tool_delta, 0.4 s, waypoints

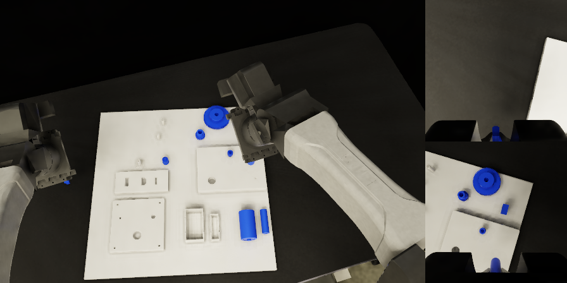R 78 668 295, -13 92 38, 95 0 33, 13. L -316 723 270, -16 89 43, 95 1 32, 7. Camera 777, 0 90 44, 100 0 0

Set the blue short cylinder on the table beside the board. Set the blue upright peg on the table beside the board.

R477632479487500530487 L495505526497508503493
